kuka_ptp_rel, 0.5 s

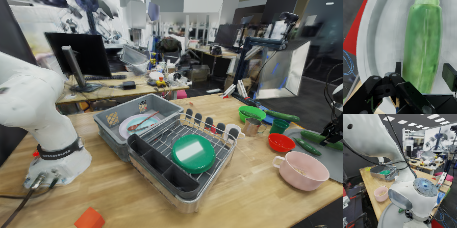R joints -35 40 -2 -118 29 158 -100, 467 -339 23, 13 11 -98, -59 80 2, 61. Camera 193 573 520, 80 -25 -55, -28 -96 2

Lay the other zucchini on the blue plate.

PTP_REL {A1 -0.48, A2 0.12, A3 0.35, A4 0.13, A5 -0.55, A6 -0.06, A7 0.28}
GRIP(39.8)
